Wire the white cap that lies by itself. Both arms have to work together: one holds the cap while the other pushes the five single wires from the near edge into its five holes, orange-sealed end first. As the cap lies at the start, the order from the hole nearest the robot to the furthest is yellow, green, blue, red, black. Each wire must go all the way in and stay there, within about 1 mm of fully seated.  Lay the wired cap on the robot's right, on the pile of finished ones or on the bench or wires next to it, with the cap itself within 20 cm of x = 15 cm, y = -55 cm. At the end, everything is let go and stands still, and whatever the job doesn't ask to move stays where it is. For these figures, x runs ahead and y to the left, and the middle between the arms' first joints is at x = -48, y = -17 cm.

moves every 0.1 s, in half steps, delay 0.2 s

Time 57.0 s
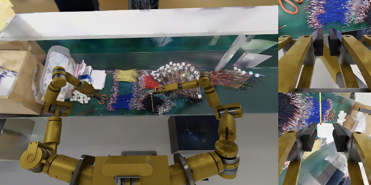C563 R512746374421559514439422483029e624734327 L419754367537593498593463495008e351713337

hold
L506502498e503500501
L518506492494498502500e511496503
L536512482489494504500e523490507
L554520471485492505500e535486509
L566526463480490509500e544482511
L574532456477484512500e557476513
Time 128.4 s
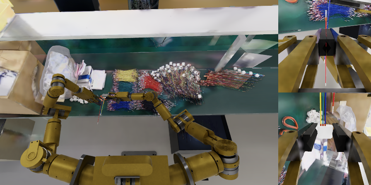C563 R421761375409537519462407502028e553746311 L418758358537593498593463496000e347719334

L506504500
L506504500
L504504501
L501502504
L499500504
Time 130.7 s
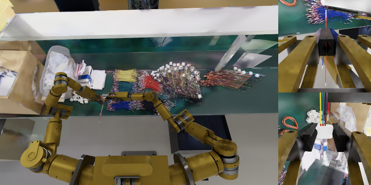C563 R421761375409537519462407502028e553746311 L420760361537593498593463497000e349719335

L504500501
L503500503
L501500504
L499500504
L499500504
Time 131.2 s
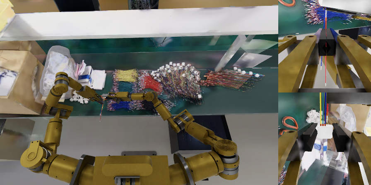C563 R421761375409537519462407502028e553746311 L421760361537593498593463497001e350719335

L499500504
L500500506
L500500506
L501500502
hold
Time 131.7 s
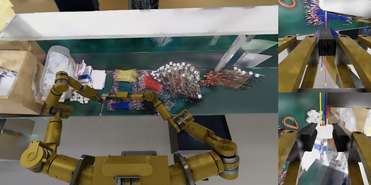C563 R421761375409537519462407502028e553746311 L421760362537593498593463497000e350718335

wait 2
L501500502
L501498504
L499498504
L500500506
L500500506
L501500504
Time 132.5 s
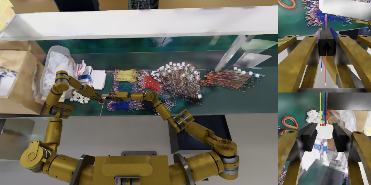C563 R421761375409537519462407502028e553746311 L421759363537593498593463497000e350718335

L501500504
L499500504
L500500506
L500500506
L501498504
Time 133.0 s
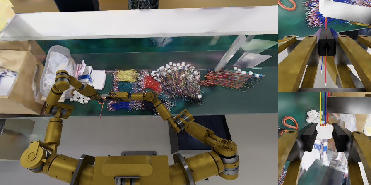C563 R421761375409537519462407502028e553746311 L421760365537593498593463497001e351718336

L501498504
L502500506
L500500506
L500500506
L500500506
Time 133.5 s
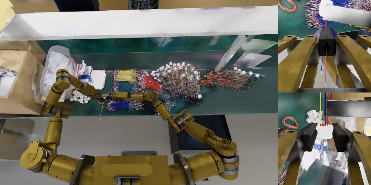C563 R421761375409537519462407502028e553746311 L421760366537593498593463497001e351717336

L501500504
L501500504
L500500506
L500498506
L500500500
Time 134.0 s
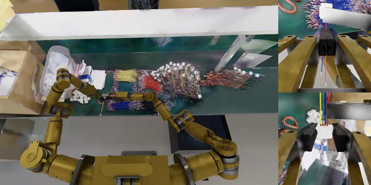C563 R421761375409537520462407502028e553746311 L421760367537593497593463496001e351717336

L500500500
hold
hold
hold
L501500502500500500510
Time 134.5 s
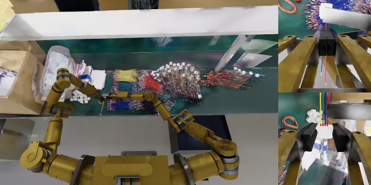C563 R421761375409537520462407502028e553746311 L421760367537593497593463497001e352717336

L500500500500500500510
L500500500500500500508
hold
hold
hold
hold
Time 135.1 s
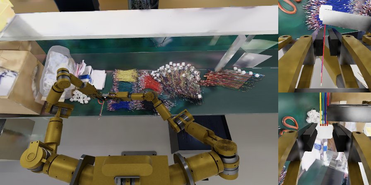C563 R421761375409537519462407502028e553746311 L421760367537593498593463497008e352716336

hold
hold
L487466494
L474434485
L484452495
L496484501
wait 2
L496502501500498500500e500502500
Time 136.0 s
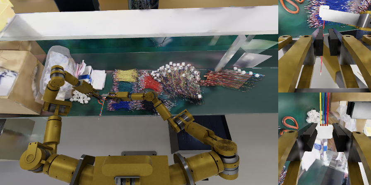C563 R421761375409537519462407502028e553746311 L418751366537593498593463496008e351712337

L492510501496492501500e497506497
L485522501493484504500e494514496
L475534500492476507500e491522492
L468544498490470508500e488530489
L461552496488462508500e485534486
L456558494487456511500e484536484
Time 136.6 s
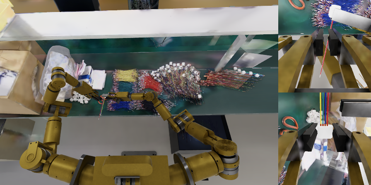C563 R421761375409537519462407502028e553746311 L415756366534594499593466512008e350715336

L451562491485454513500e484538482
L448564490485452513500e483540480
L443566487487448513500e479544475
L439566482487446513500e476544472
L438564479488446515500e478542472
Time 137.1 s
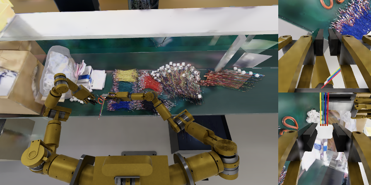C563 R421761375409537519462407502028e553746311 L402771365524597500581480555008e345724332

L438560479490446514500e478540472
L439558476492446513500e477538470
L439554476492448513500e477534470
L443548475494452513500e480530471
L447540475496456512500e480528473
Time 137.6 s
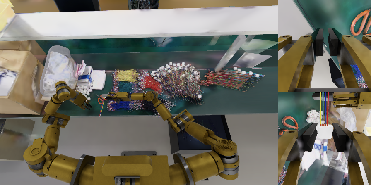C563 R421761375409537519462407502028e553746311 L386786360512599501544494590008e340734324

L452536476497462511500e483524474
L459530480499468509500e484520478
L466524482498474507500e487516481
L477516487497480505500e491510486
L487508492499490503500e496506493
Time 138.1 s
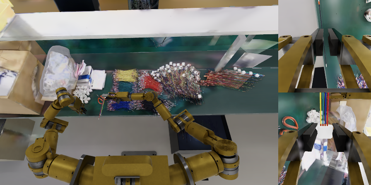C563 R421761375409537519462407502028e553746311 L374795355502600501508499600009e335740318

L494504496e497502497
hold
hold
hold
hold
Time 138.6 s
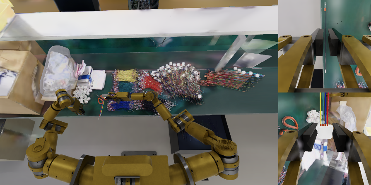C563 R421761375409537519462407502028e553746311 L372796354500600500502500600009e334742316

L489516499e490506489
L470548499e472516467
L461556496500498500500e466516461
L474532492e480508477
L490508495
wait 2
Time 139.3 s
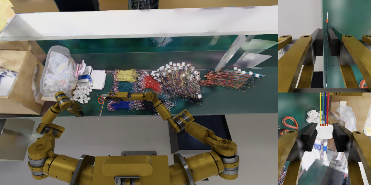C563 R421761375409537519462407502028e553746311 L366805353500600500501500600009e329744310

hold
L503502501
L503502503
L501502504
L502502506
L501502504
L503504501
L502504499
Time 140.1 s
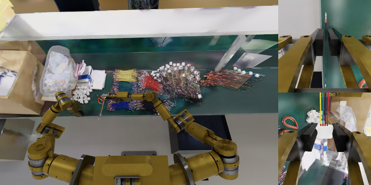C563 R421761375409537519462407502028e553746311 L366805353500600500500500600009e329744310

L500506500
L500506500
hold
L500504500
L500504500
